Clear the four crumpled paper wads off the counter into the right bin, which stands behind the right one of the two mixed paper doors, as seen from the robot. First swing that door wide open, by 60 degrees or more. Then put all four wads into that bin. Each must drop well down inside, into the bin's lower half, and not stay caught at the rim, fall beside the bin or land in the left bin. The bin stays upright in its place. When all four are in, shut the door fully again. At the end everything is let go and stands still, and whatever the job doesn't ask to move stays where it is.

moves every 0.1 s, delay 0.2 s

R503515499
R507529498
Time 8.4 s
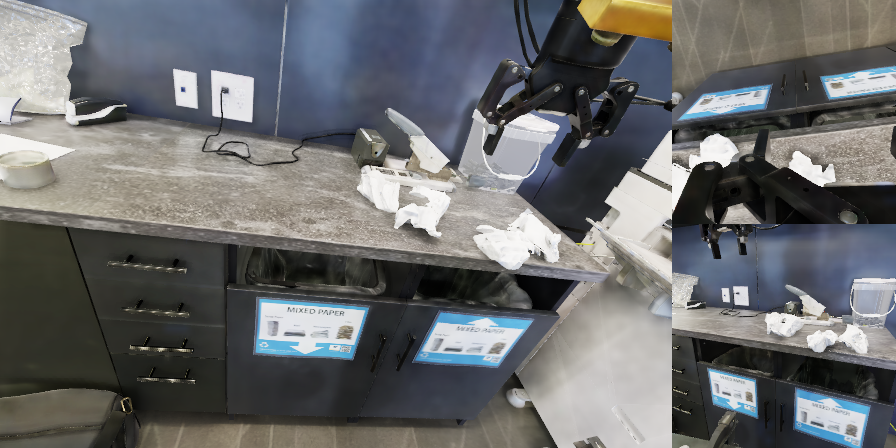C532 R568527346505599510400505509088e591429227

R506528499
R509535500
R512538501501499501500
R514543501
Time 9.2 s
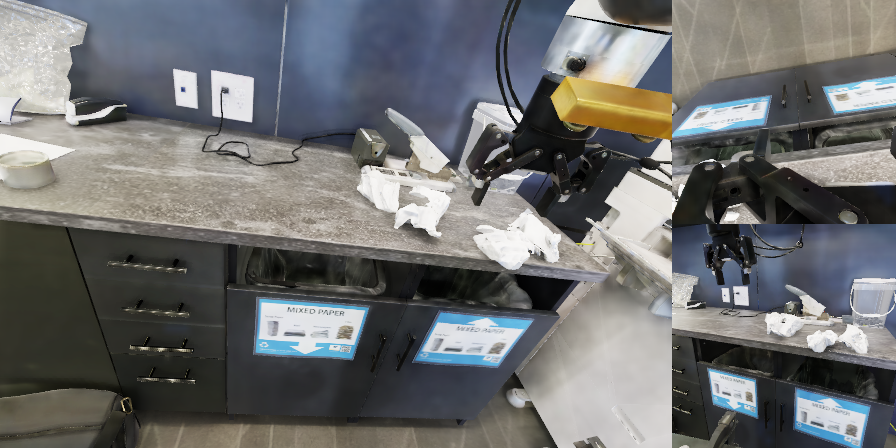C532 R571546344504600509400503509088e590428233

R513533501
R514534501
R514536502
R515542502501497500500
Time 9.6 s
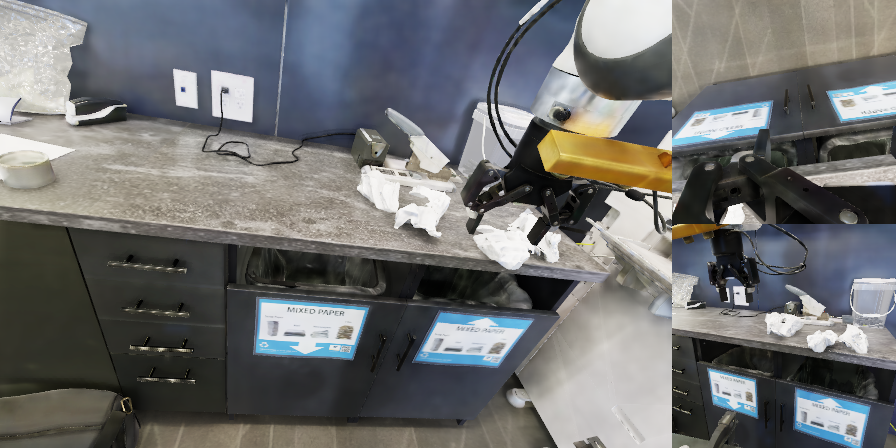C532 R573557343504600509400503509088e590428240

R513533502
R513536502
R514538503
R515543502
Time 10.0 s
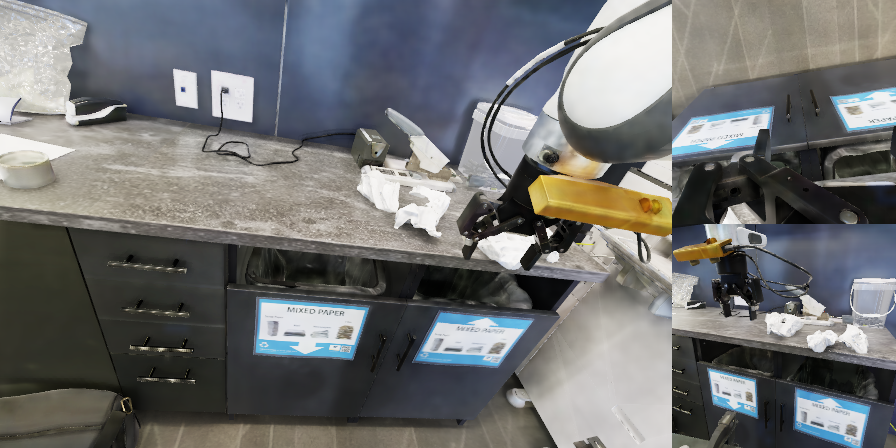C532 R576568342503600508400502509088e590429248

R512534502
R512536501
R512538502
R513543501501499500500
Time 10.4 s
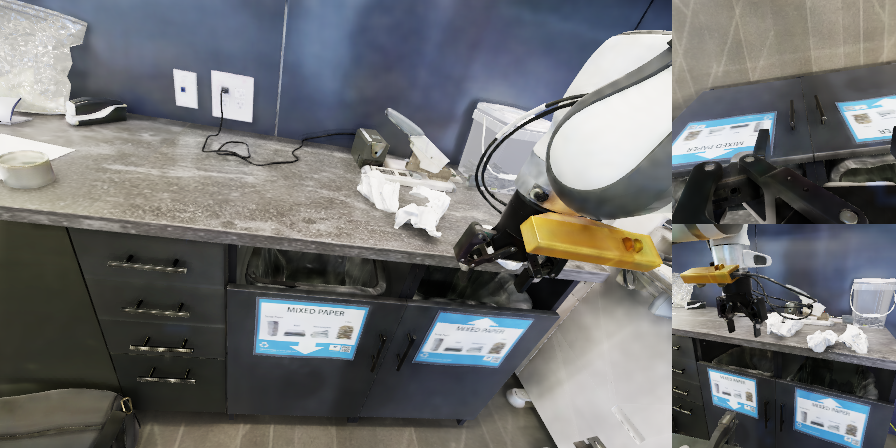C532 R579579342503600508400502507088e590431258

R510534501
R510537501
R510539503
R511544504501501501500
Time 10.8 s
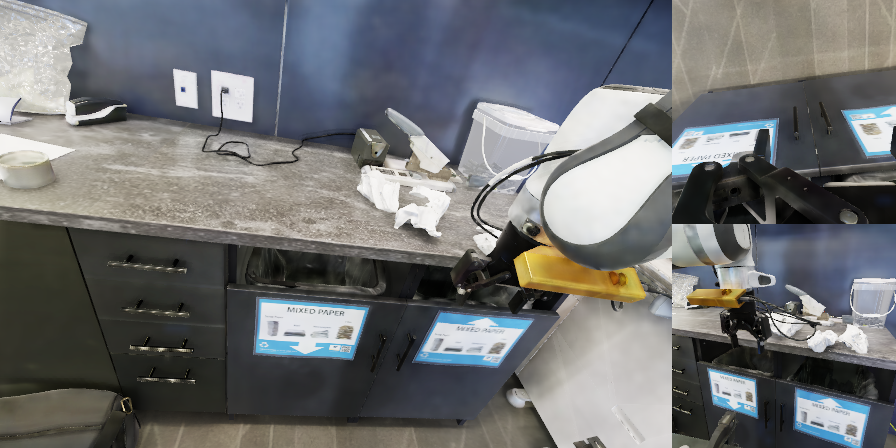C532 R581589341503600508400502505088e590435267

R508535505
R507538506
R507540508
R509545508502500500500
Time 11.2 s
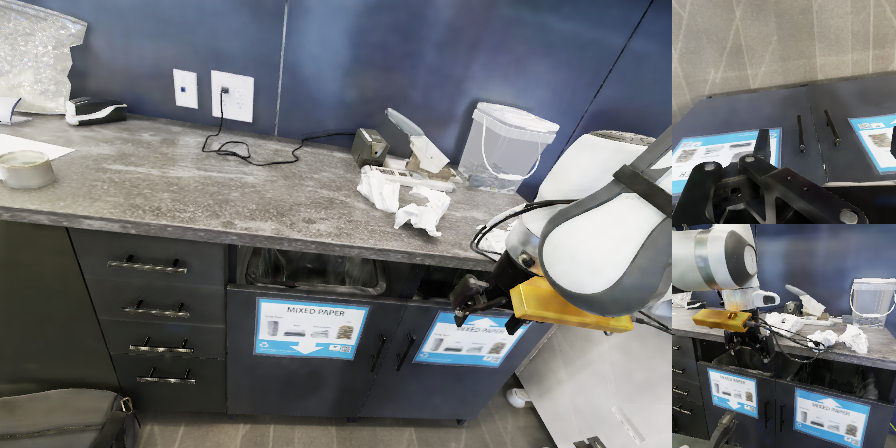C532 R584600339502600508400501506088e591440278

R506536508
R506539511502499500500
R506541514
R507545517503498500500
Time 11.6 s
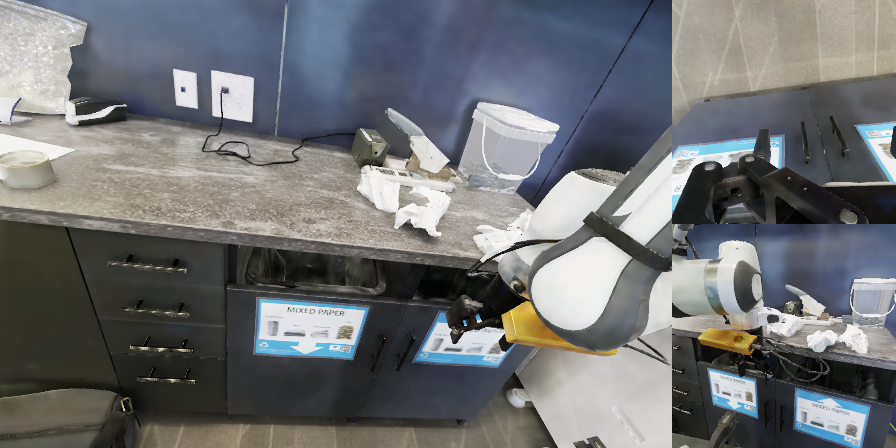C532 R587612339501600508400501505088e589449290

R506536514503498500500
R505538518504498500500
R504539523505497500500
R504543528506496500500
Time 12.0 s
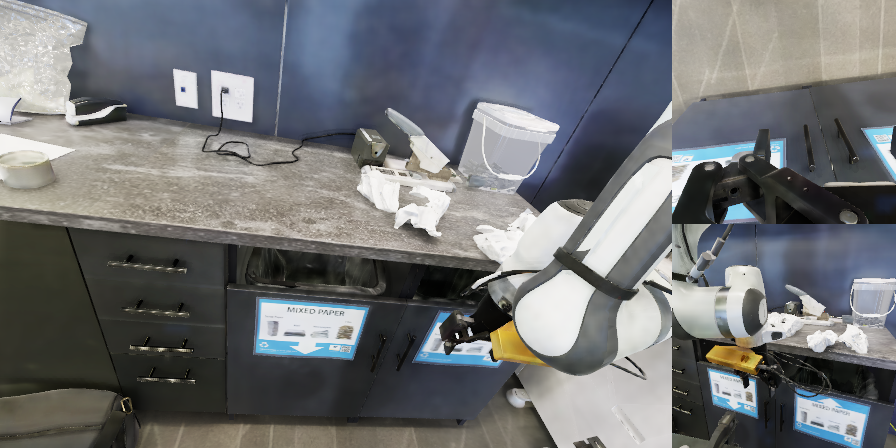C532 R588623342501599510400500505088e588459299

R504534523504496500500
R503534526505496500500
R502534532507495500500
R502536537508494500500
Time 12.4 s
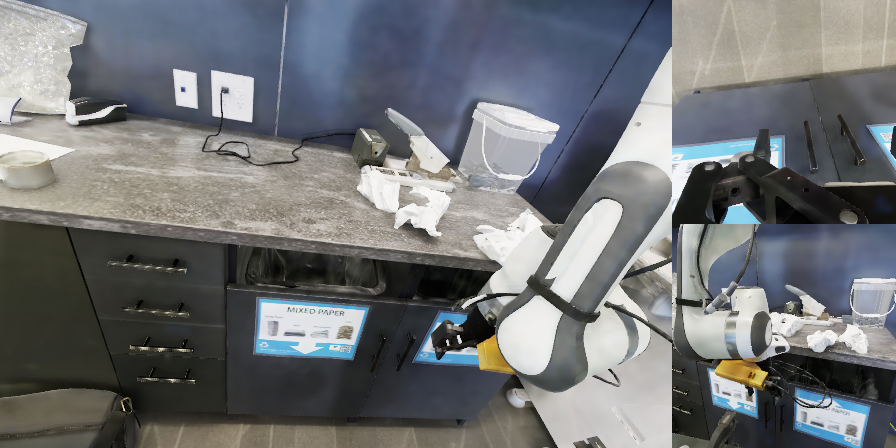C532 R589633347500599514400500504088e587469307

R503529530506495499500
R501528533507495499500
R500527538508494499500
R499526542509494499500
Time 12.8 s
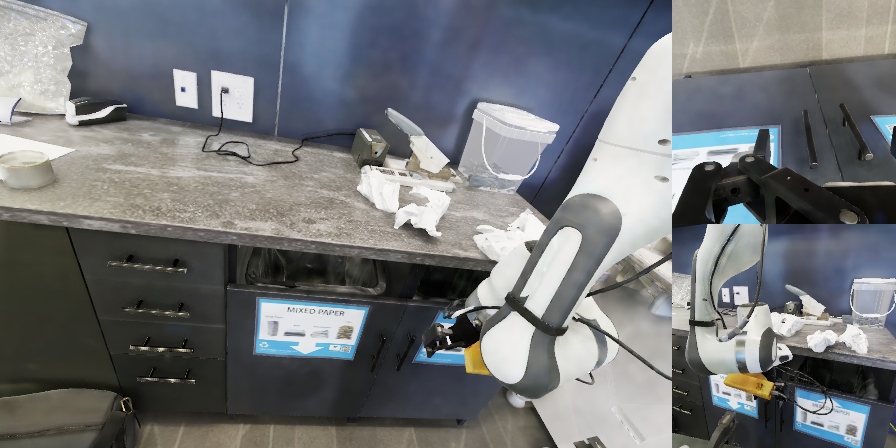C532 R589642355499598519400499501088e586480312

R500522535508495499500
R500520532507496499500
R500516530507496499500
R500513529507496499500
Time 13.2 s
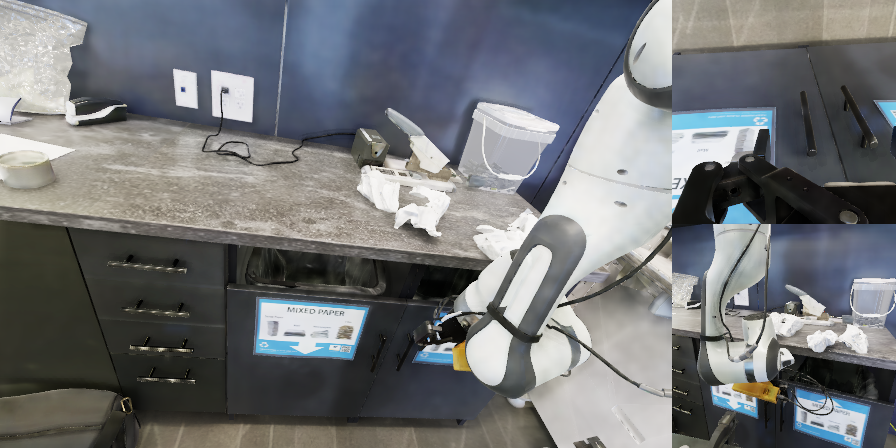C532 R588648364498597525400499497088e586488315

R500511526506496499500
R500510522505497499500
R501508519505497499500
R501507517505497499500
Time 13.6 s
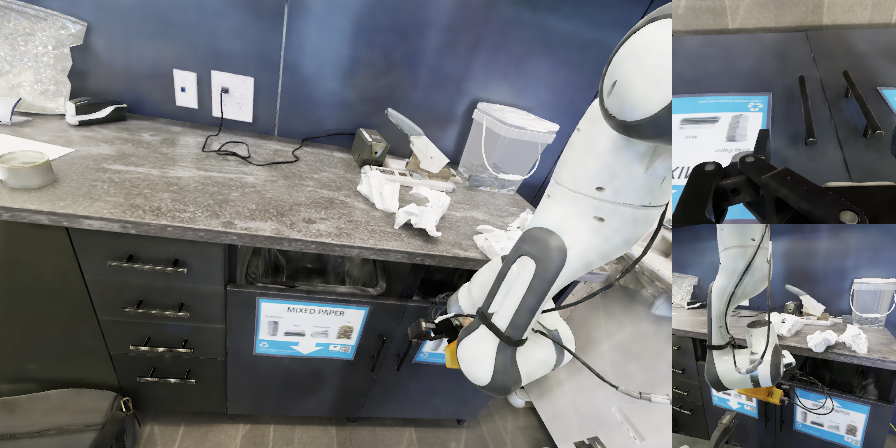C532 R587651370498596529400499495088e585493316

R501506515504497499500
R501506515504498499500
R501505515504498499500
R502504512503498499500
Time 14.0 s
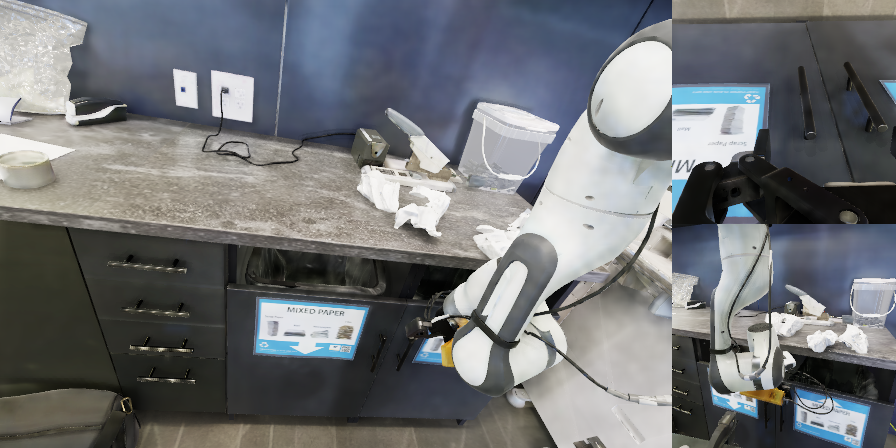C532 R587652373497595532400499493088e585496316

R502503509503498499500
R502502507
R503501506
R503500506
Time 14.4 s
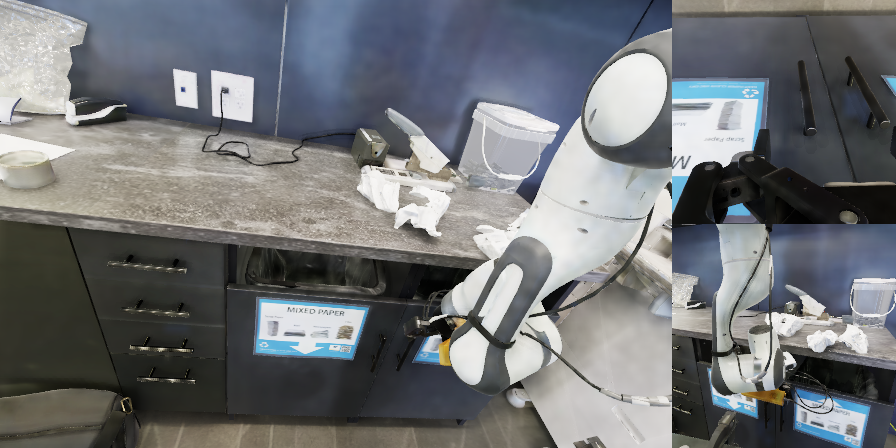C532 R586654375497594533400499493088e585498317

R503500506
R503500504
R502500503
R500501501
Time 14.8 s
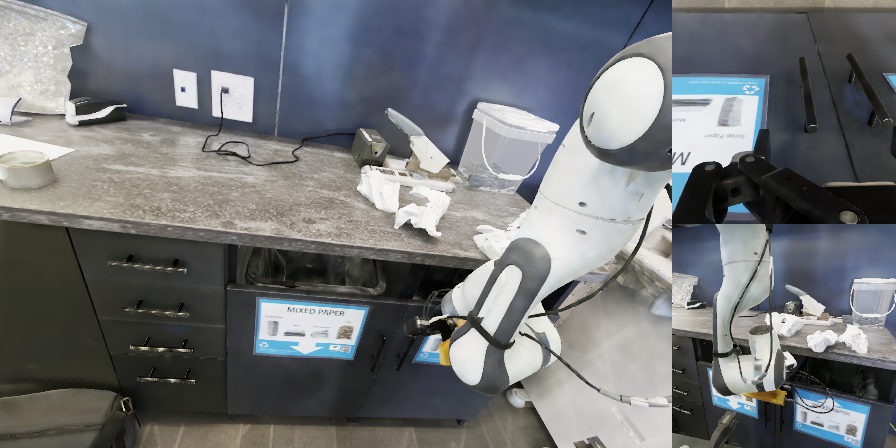C532 R587653376497594534400500492088e585499317

hold
hold
hold
hold
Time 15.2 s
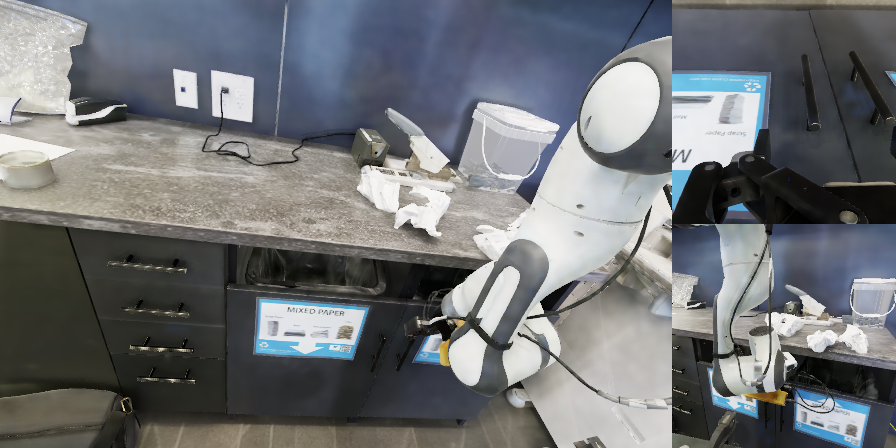C532 R587654377497594535400500491088e585499317

hold
hold
R500509506500501501460
R499519513500501501460
R498532520500502501464
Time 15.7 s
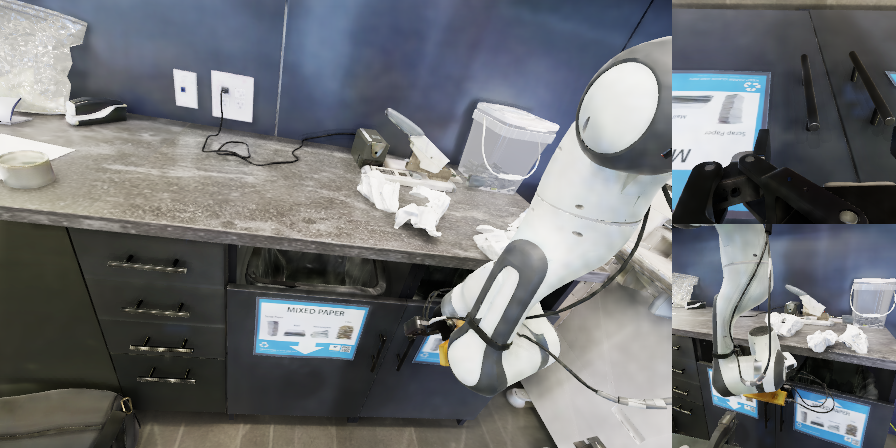C532 R587654377497594535400501491084e585501317

R497541524499503501474
R497536519498503501484
R497537519498503501493
R497537518499503501500
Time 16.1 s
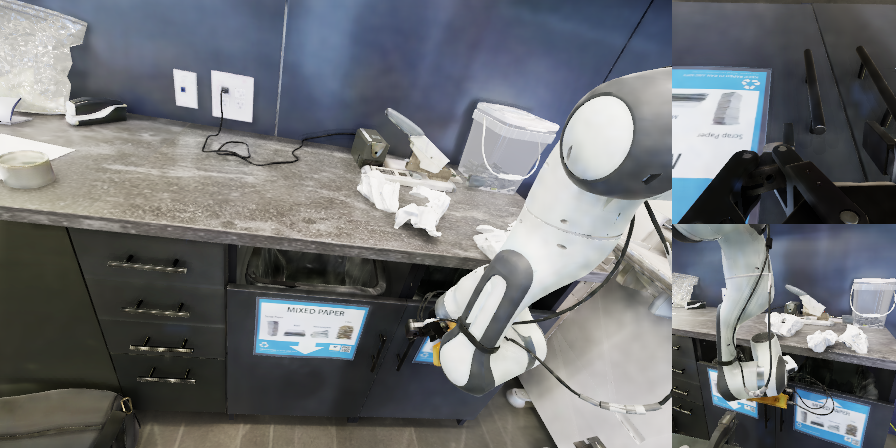C532 R587662382498593536400501491048e585508317

R498537518499503502500
R498538516499502502500
R499528512498502502460
R500518509498502501460
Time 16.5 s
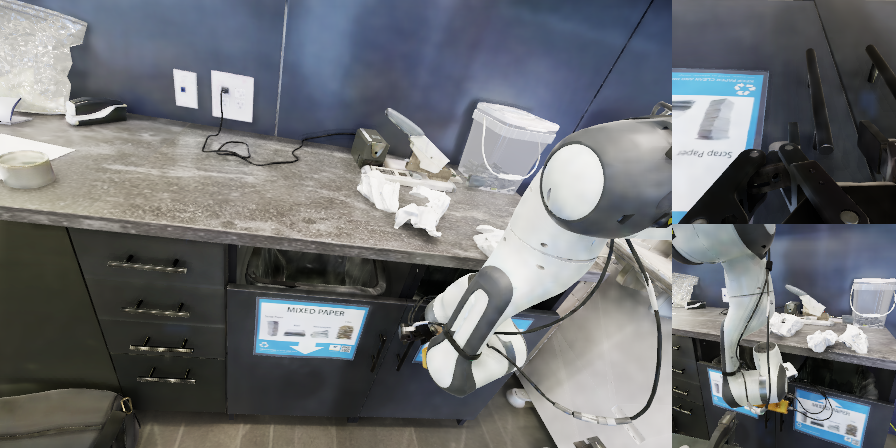C532 R586670386499593536400502492048e585517317

R500510506498502501460
R499505504498501501465
R499503502498502501475
R498503501498501501484
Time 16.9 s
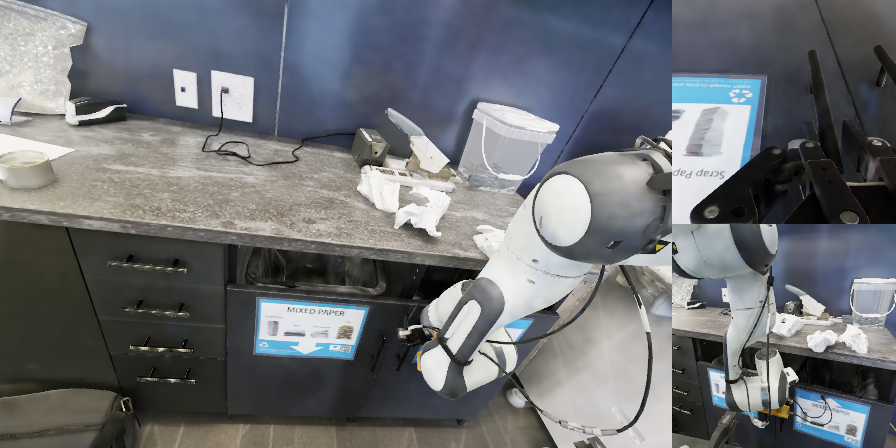C532 R586675388499593537400501492016e587523317

R497503500498501501487
R497503501498501501487
R497503500498501501487
R497503501
R497503501
R497503501
R497503501
R500503487497497501490
R503503473496493501490
R506503458495489501490
R509503447494487500490
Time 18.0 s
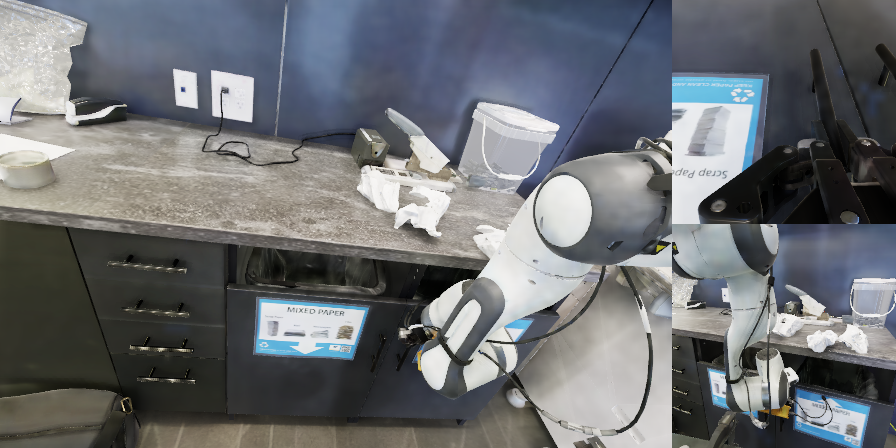C532 R587675388498593536400501492013e588523317

R511502443494487500490
R510502452494490500490
R511502455494491499490
R511502460494492499490
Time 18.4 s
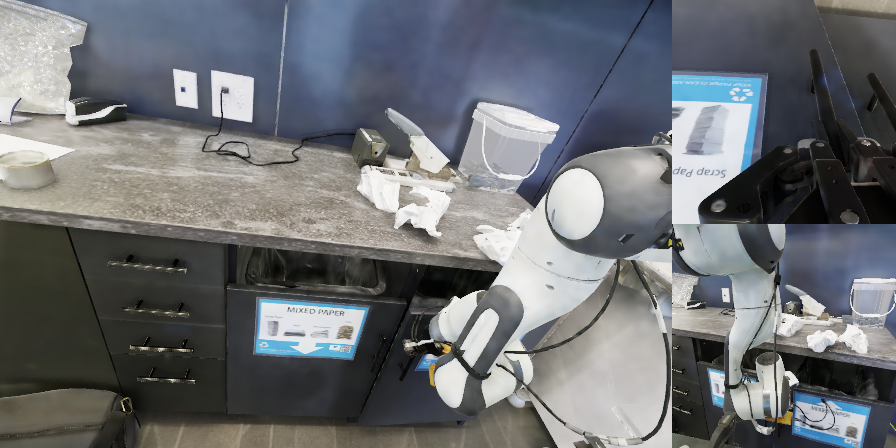C532 R588675379494593535402501482013e590521317

R510502462494493499490
R510502465494493499490
R510502468494494499490
R509502470495495499490
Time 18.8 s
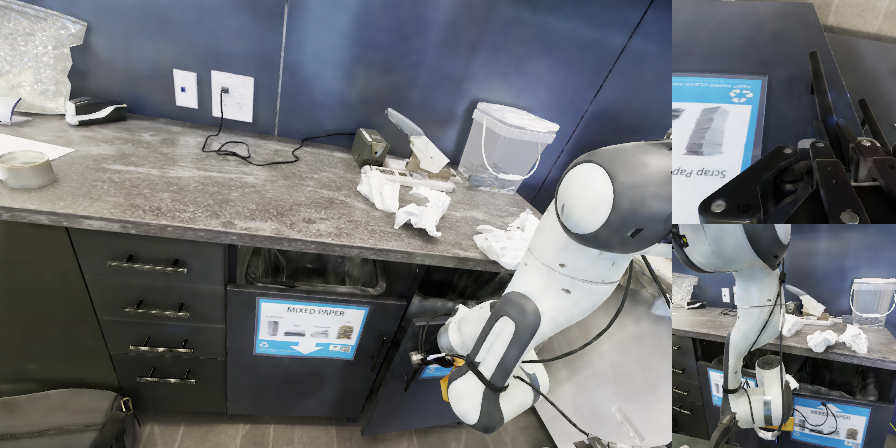C532 R589675372492594533403500475013e593520317

R509502472495496499490
R508502473495496499490
R508502473495496499490
R508502475495496499490
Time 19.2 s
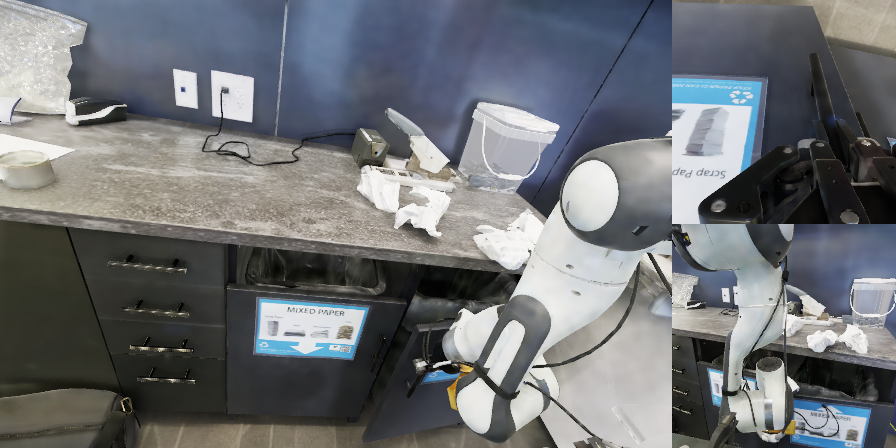C532 R591675368491594532404501471013e594519317

R507502478496497500490
R506502480496498500490
R505502482496498500490
R505502484496499500490
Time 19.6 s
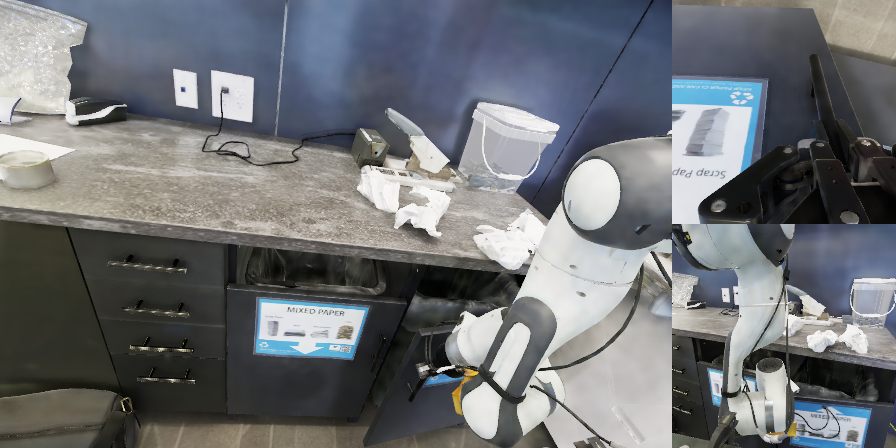C532 R591675366491595531405501469013e594519317

R505502484496499500490
R505502484496499500490
R505502484496499500490
R505502484496499500490
R505502484496499500490
R505502484496499500490
R505502484496499500490
R505502485496499500490
R505502485496499500490
R505502485496499500526
R505502485496499500526
R505502485496499500526
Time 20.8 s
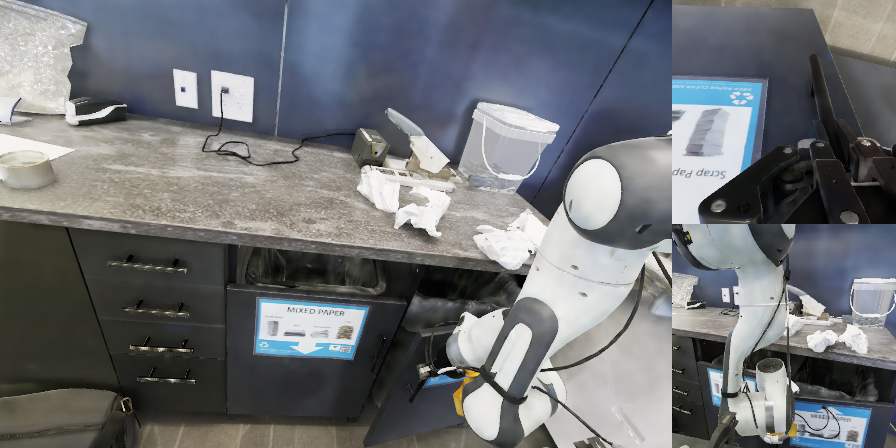C532 R591675365491595530405501469013e595518317

R503499490498499500517
R501497497499500500507
R498496501
R497496503
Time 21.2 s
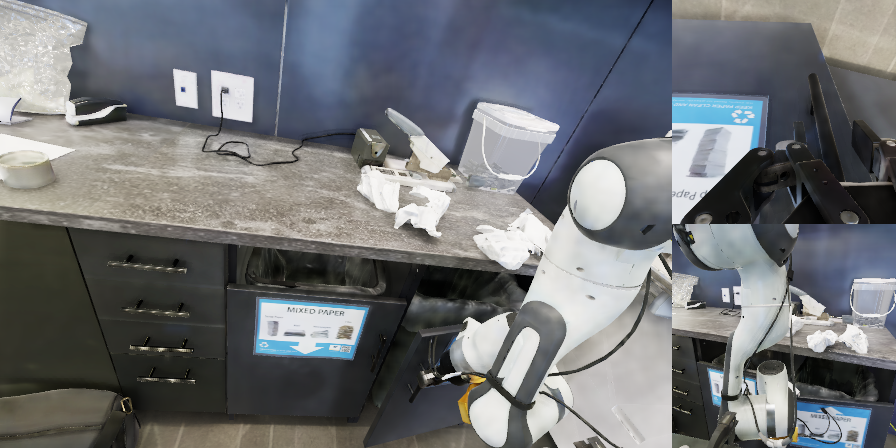C532 R593677361491596527405500468040e596518317

R497496503
R497496502
R498497501
R498499499
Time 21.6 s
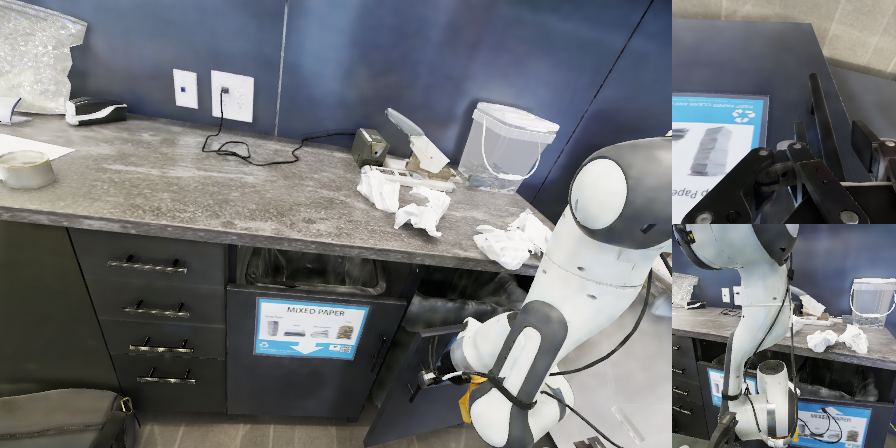C532 R593676362491596528405500468039e596518317

hold
R500484498
R501468497
R502447498499503499500
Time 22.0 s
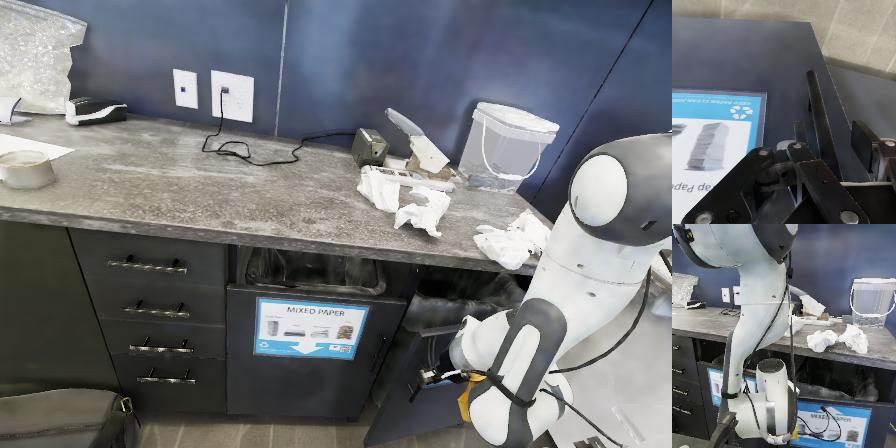C532 R592675361490596527405500468039e595515317

R503431498498505499500
R503420498495509498500
R504416496493512498500
R503417500495512499500
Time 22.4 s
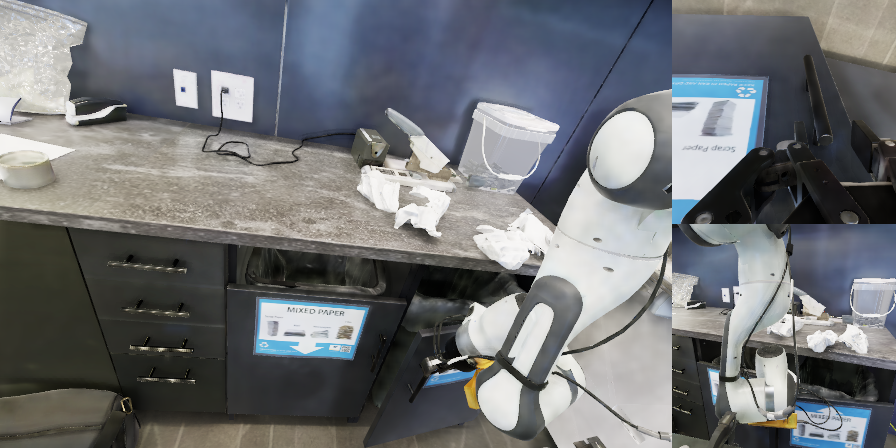C532 R592663362491596527405500470039e595504317

R500419505498511500500
R496441515507507502500
R494462525515502504500
R492488533520499505500
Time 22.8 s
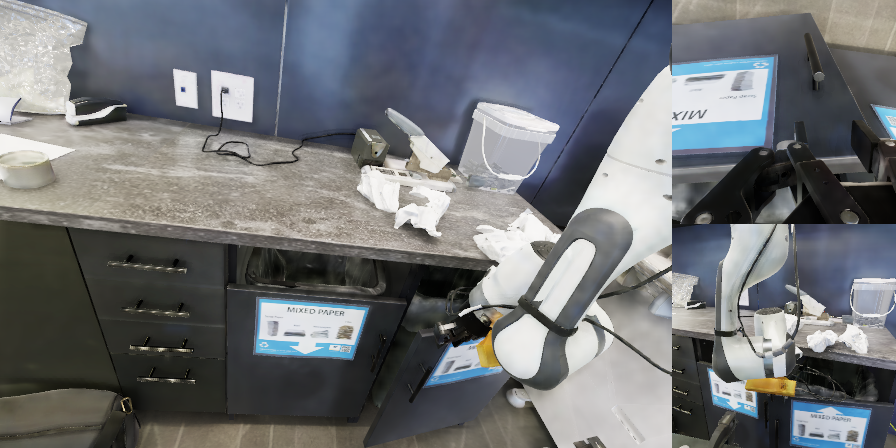C532 R593640365496597525402501480039e594483313

R493506540524497505500
R493525541523497504500
R493538543522497503500
R496535535516498501500
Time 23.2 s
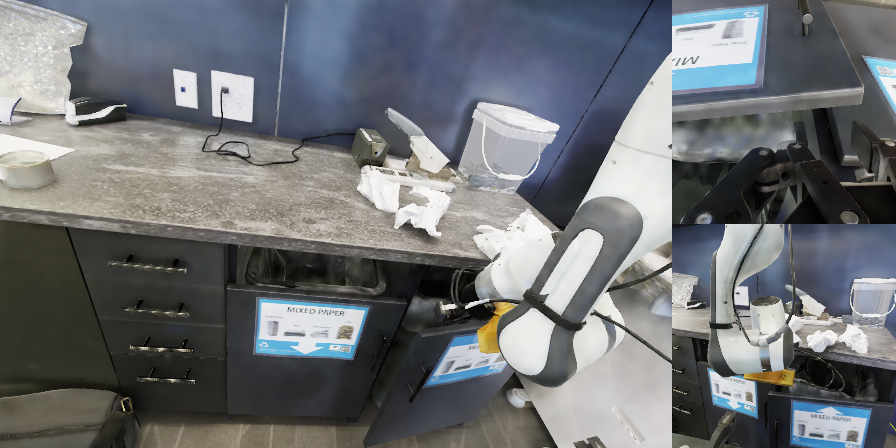C532 R589632374489590543402498480039e591482313

R496538534515498500500
R495539535514499500500
R497536531512499500500e504559507
R499534525510500500500e507553504
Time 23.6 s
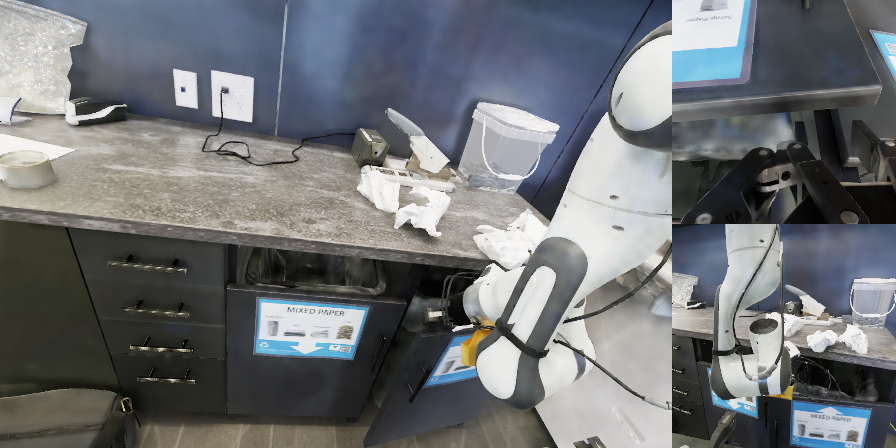C532 R587640380488585551402498479039e589495316

R506524513506502499500
R514514504503504499500
R521507495499505498500
R525505487495506498500
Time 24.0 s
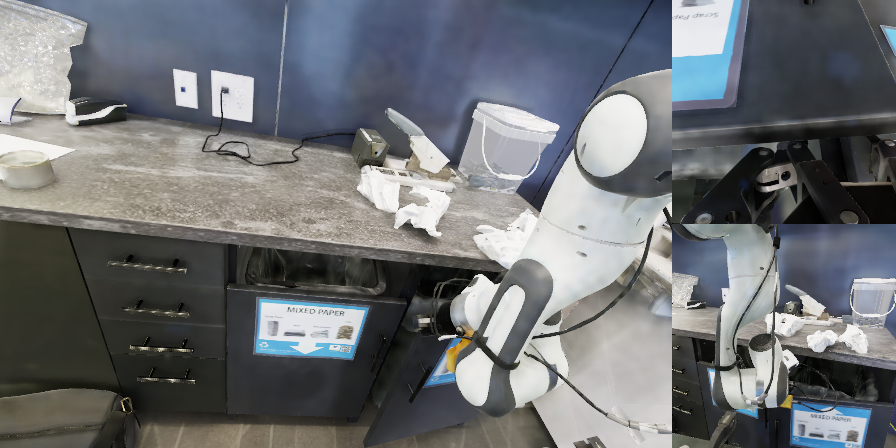C532 R586648383488583554402499480039e589505318

R532505475490508497500
R538505466485511496500
R537505465485511497500
R541503465484510497500e526474496
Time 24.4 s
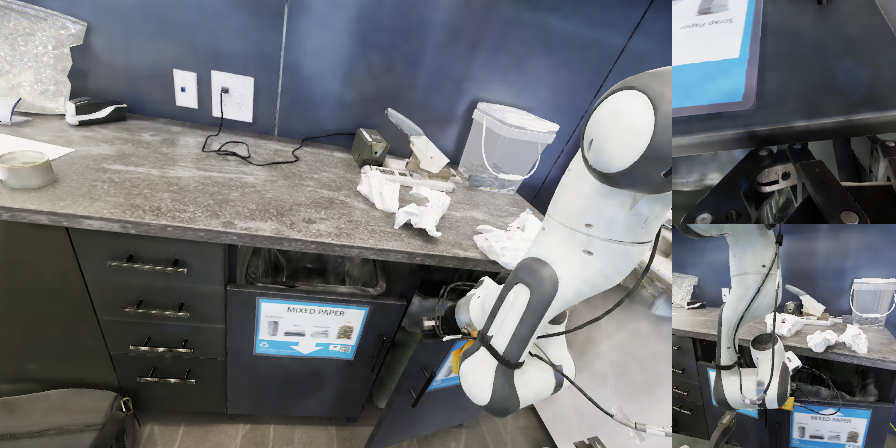C532 R590649380491586550401499484039e591503317

R543502466485508498500
R540501471487506499500
R541500475488503499500
R542499478488500500500
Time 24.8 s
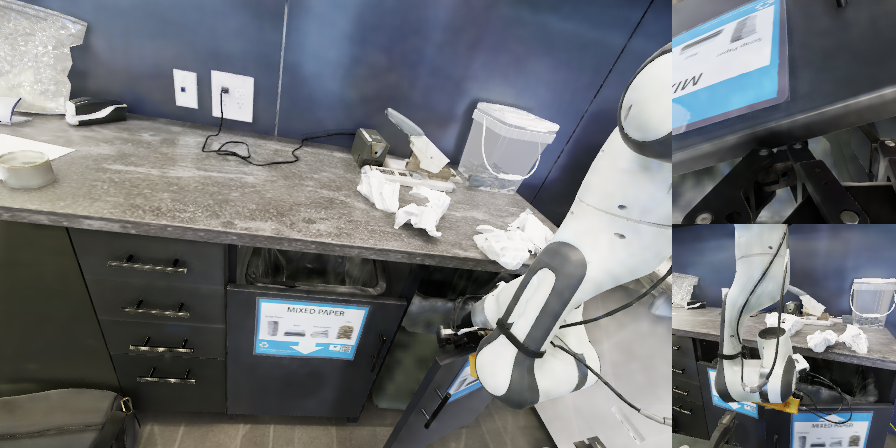C532 R603650369499594534400500495039e597495316

R538498483490498500500
R540497484491497500500
R541498484491496500500
R537499486493496500500
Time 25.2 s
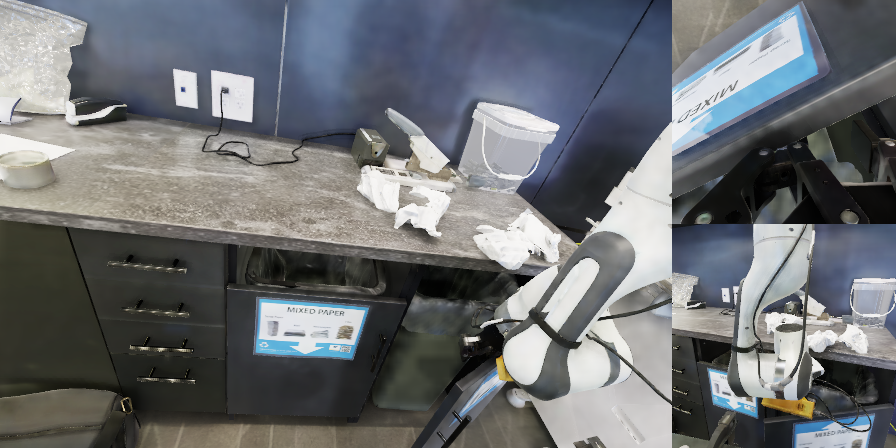C532 R615650362500597523400501496039e608490313

R539499486494494500500
R541500486495492500500
R538501488496492501500
R541501489497491501500
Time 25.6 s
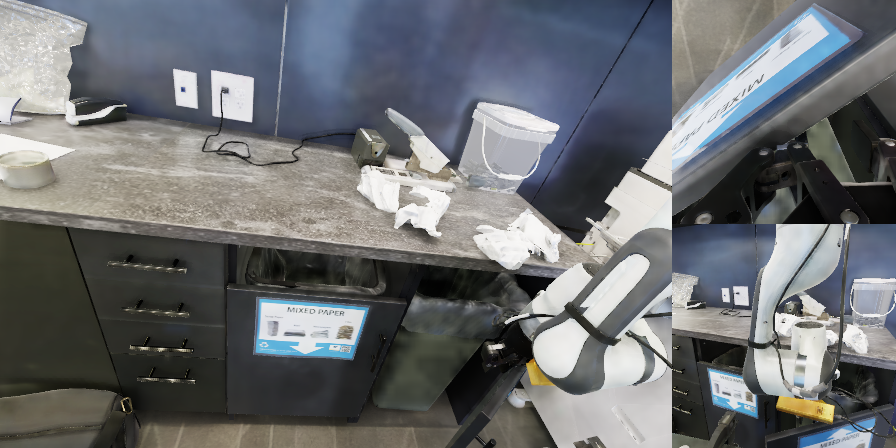C532 R626650356500599514400501492039e620487309

R543501488498489500500
R540501490499490500500
R541501489500491500500
R540501490500492500500
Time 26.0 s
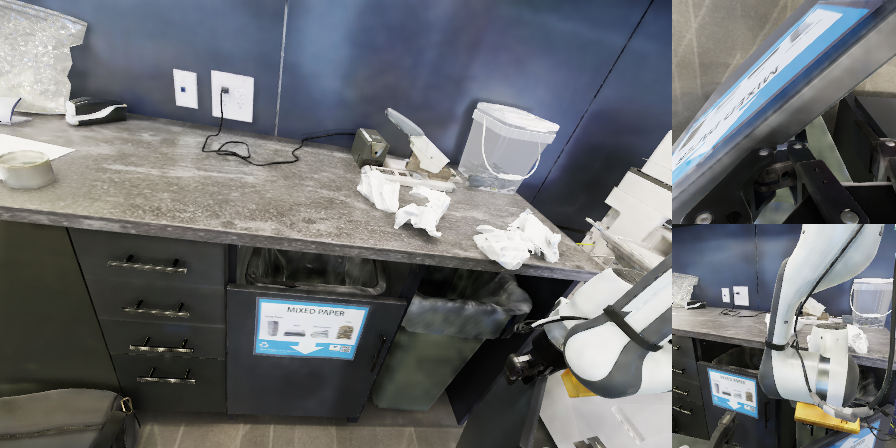C532 R637650350498600509401500483039e631486303

R538501491500493500500
R528501497501495500500
R525501499501496500500
R521501501501496500500
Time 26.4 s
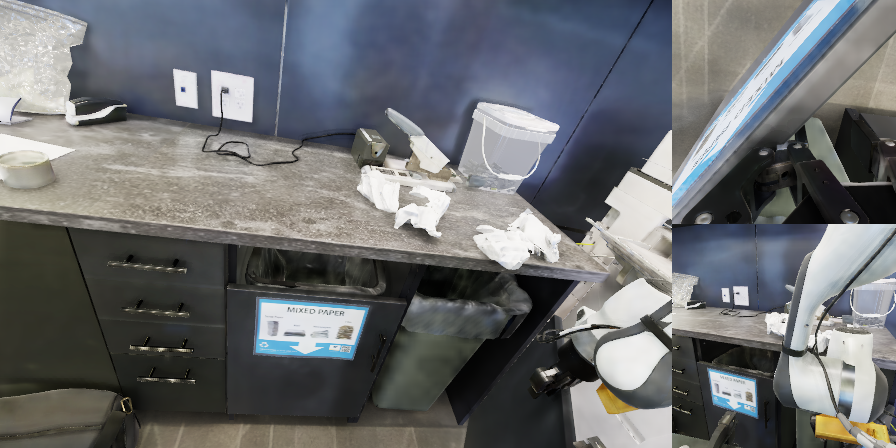C532 R647650344498600507402500478039e639486298

R519501502501496500500
R518501503502497500500
R516501503502497501500
R514501503502497501500
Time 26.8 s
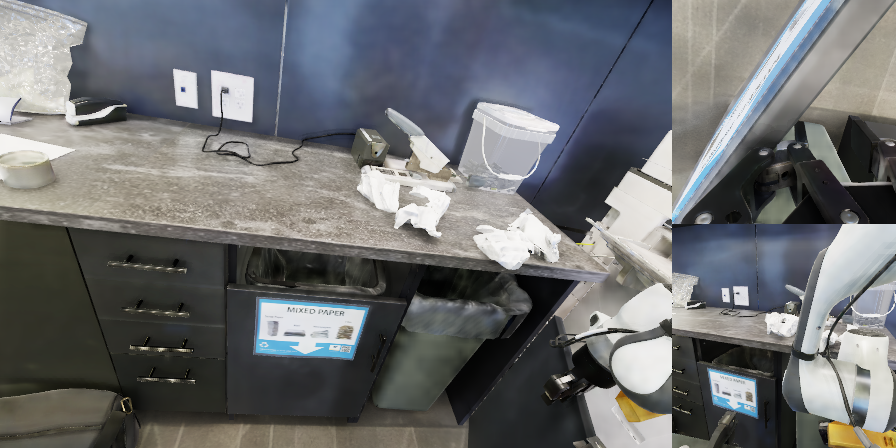C532 R652650342498600507403500476039e643486295

R514501504502498501500
R515502504
R515502504
R513502505502498500500
